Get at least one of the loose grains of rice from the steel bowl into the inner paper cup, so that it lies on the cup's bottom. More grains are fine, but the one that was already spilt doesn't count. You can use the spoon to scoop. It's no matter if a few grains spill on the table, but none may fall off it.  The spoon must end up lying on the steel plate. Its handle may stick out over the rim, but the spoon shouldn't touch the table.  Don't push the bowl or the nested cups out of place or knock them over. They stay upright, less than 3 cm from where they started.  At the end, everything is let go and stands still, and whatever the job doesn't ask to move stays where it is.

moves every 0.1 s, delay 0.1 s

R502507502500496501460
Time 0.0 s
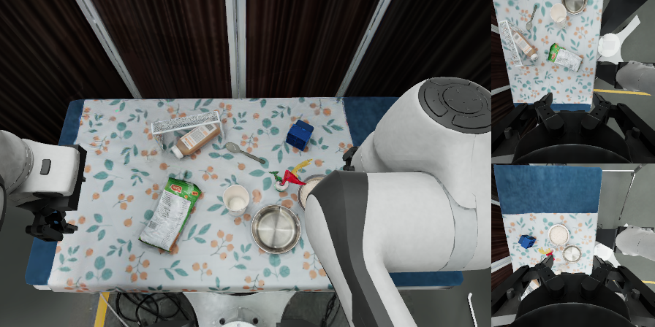C568 R552638291501600501503501400085e553555171 L425637290500600503503503400085e428556169

R503515505499492501460
R507533511499486502460
R509546517498480502460
R512557520498475504460
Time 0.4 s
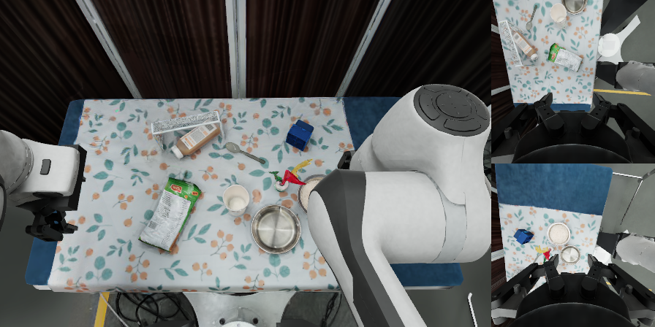C568 R553644292500600500515500401063e554553175 L425637290500600503503503400085e428556169

R513561521498473504466
R513561521498472504476
R512562519498472504485
R510557517498475504495
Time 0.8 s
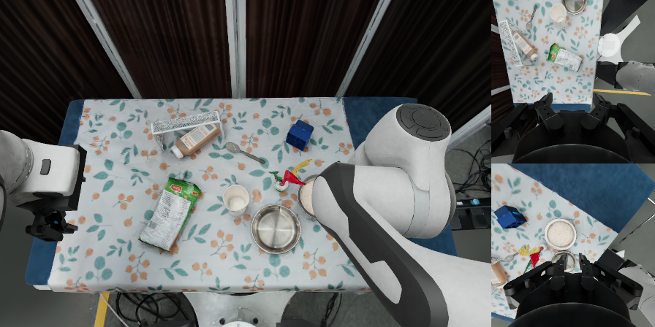C568 R558671300495600495557499418023e557548201 L425637290500600503503503400085e428556169

R509552516498477504500
R504536510499483503500
R501523506499490502500
R500507502500496501500
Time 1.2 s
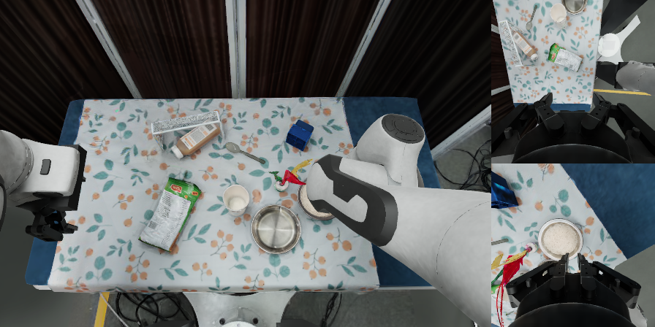C568 R561691305493599491578500438020e555549224 L425637290500600503503503400085e428556169

hold
hold
hold
hold
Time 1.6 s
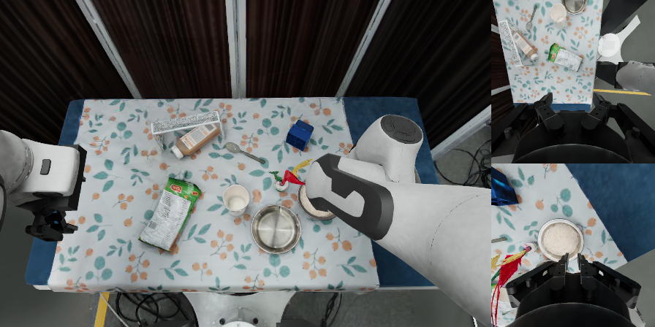C568 R561691306492599490579500439020e555549227 L425637290500600503503503400085e428556169

R498508502501498499494
R497515504502497499494
R490526507503496498500
R484531508504495497500
R483526508505494497500
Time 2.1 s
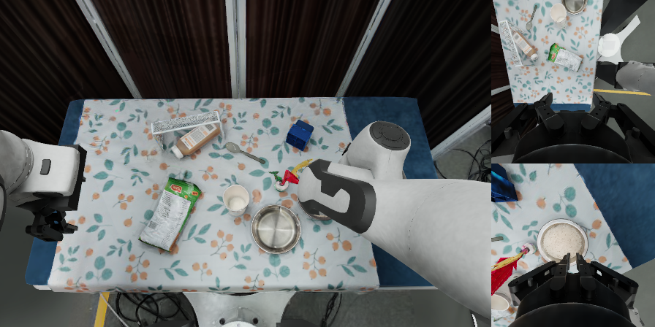C568 R559698307495600493582500443014e553551232 L425637290500600503503503400085e428556169

R486519505505494497500
R494510503504495498500
R497509501503496498500
R499508500502498499500
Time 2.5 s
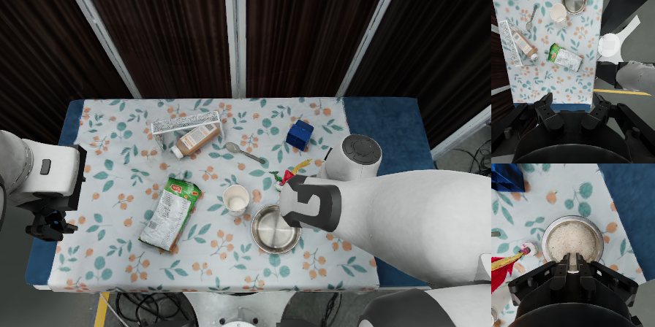C568 R554705309499600498586500450014e549553239 L425637290500600503503503400085e428556169

R500507500
R500504500
R500503501
R500502501
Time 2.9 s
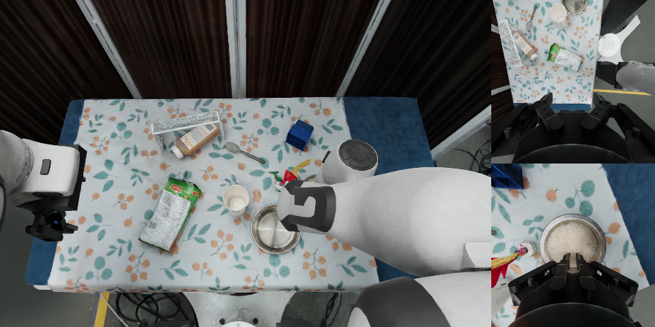C568 R554708309500600500587500451014e548554241 L425637290500600503503503400085e428556169

hold
hold
hold
R500501501500500500486
R500500500500500500486
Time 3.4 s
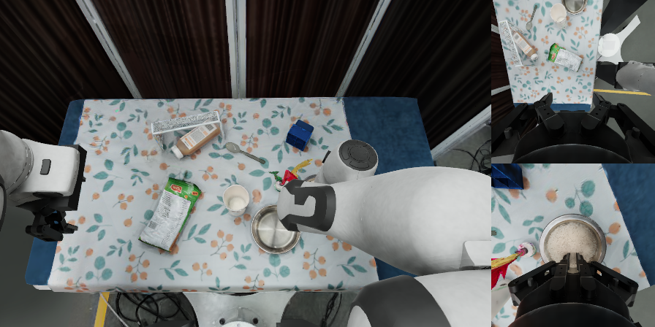C568 R554708309499600500587501451013e549555241 L425637290500600503503503400085e428556169

R500500500500500499489
R500498499500500500495
R502490499500500500494
R505483500500500500494
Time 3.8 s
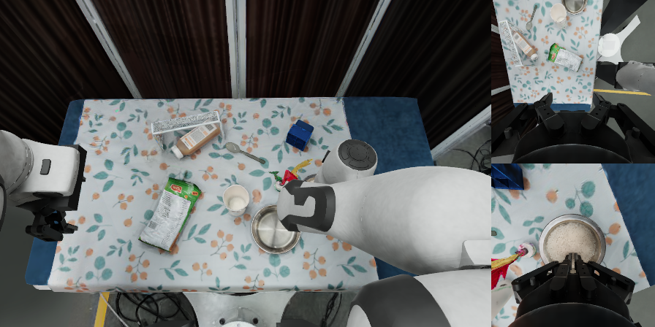C568 R554708309500600500587500451006e549554240 L425637290500600503503503400085e428556169

R512469487
R518462474
R505466451500505500494
R489475440500510500494
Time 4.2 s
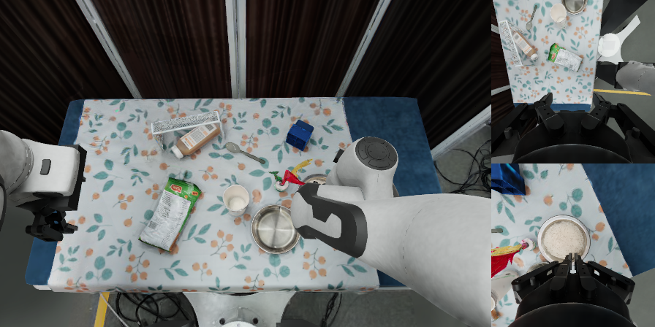C568 R558698306500600500587500451006e553550229 L425637290500600503503503400085e428556169

R463487442500516499494
R451490453500521499494
R439492476500525499494
R433493490500528500494
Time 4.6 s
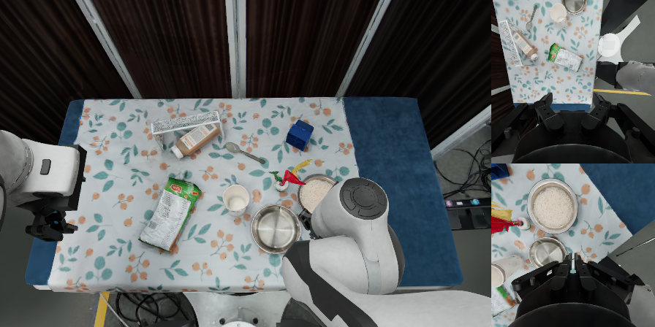C568 R544691283500600500571500429006e556547203 L425637290500600503503503400085e428556169

R433494512500530500494
R437494524499531500494
R445494540499530500494
R449494545499529500494
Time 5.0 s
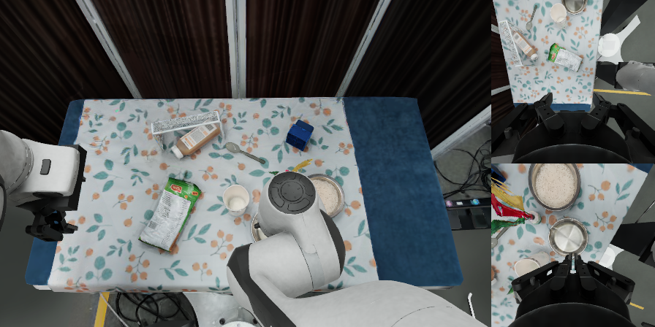C568 R517688288499600501533501406006e550547208 L425637290500600503503503400085e428556169

R460494546499525499494
R467496544499521499494
R478499530500515499494
R485502518500510499494
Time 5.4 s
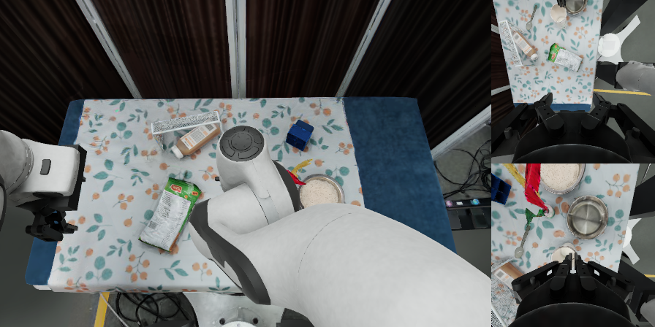C568 R501687304499600500501500400006e543549225 L425637290500600503503503400085e428556169

R495501504500505499494
R500498502
R503497499
R503498499
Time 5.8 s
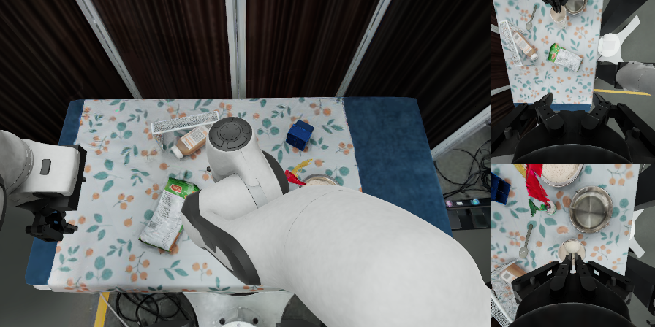C568 R497688309499600500493500400006e541551230 L425637290500600503503503400085e428556169

R503498499
R502498500
R502498500
hold
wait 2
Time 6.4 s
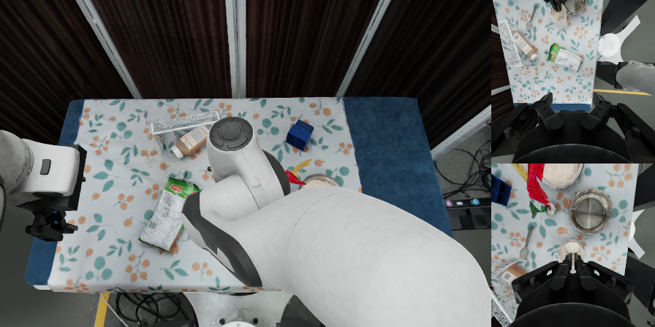C568 R498687309500600500493500400006e541551229 L425637290500600503503503400085e428556169

hold
R500507501
R499514502
R499525503
R499530503
R499523502
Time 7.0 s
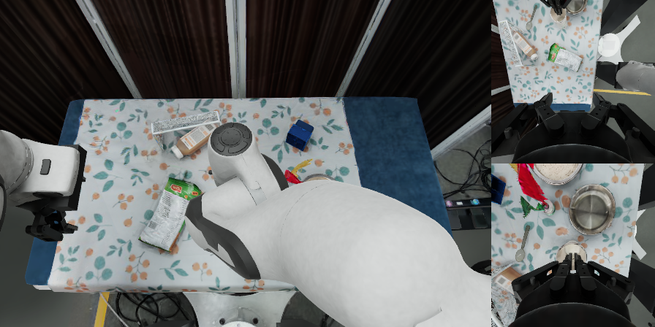C568 R498692309500600500493500400006e540552233 L425637290500600503503503400085e428556169

R499514502
R498503502
hold
hold
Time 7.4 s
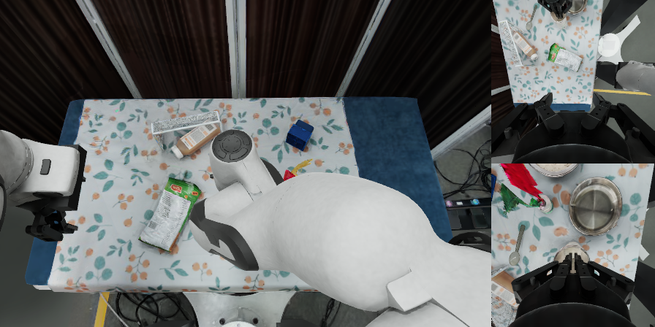C568 R498699309500600500493500400006e539554238 L425637290500600503503503400085e428556169

hold
hold
hold
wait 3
R500500500500500500514
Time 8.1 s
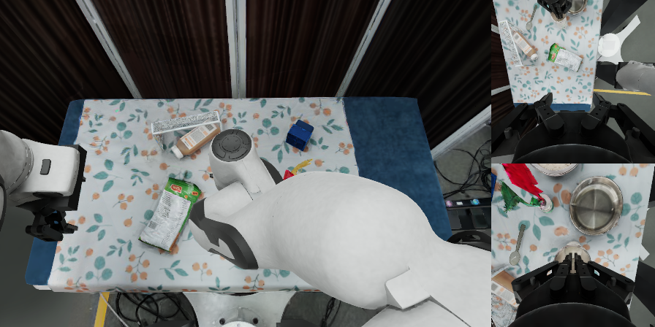C568 R497699310500600500493500400006e539555239 L425637290500600503503503400085e428556169

R500500500500500500506
R500500500500500500505
hold
R500495500
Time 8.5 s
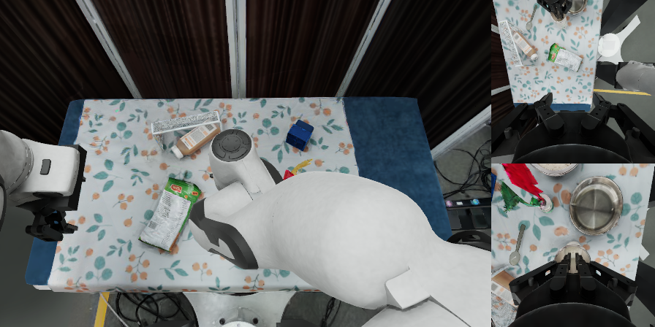C568 R497699310500600500493500400012e539554238 L425637290500600503503503400085e428556169

R500490500
R501478499
R500470498
R500474497
